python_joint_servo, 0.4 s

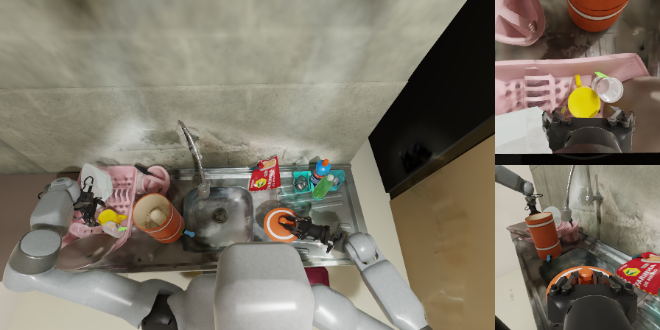R joints 25 -32 -72 138 68 -14 -41, 297 -171 383, 44 77 -46, 83 -54 -11, 30. L joints 97 33 -20 -70 -32 -22 54, 385 644 251, -1 -2 -100, -100 0 1, 89. Camera 31 -9 1378, 47 -3 -88, -4 -100 1
right.servo_j([0.437, -0.557, -1.253, 2.403, 1.182, -0.251, -0.715])
right.gripper.move(0.030)
left.servo_j([1.697, 0.568, -0.351, -1.222, -0.565, -0.384, 0.948])
left.gripper.move(0.089)

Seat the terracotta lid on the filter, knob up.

right.servo_j([0.513, -0.138, -1.194, 2.428, 1.350, -0.366, -0.540])
right.gripper.move(0.017)
left.servo_j([1.729, 0.565, -0.364, -1.211, -0.545, -0.388, 0.924])
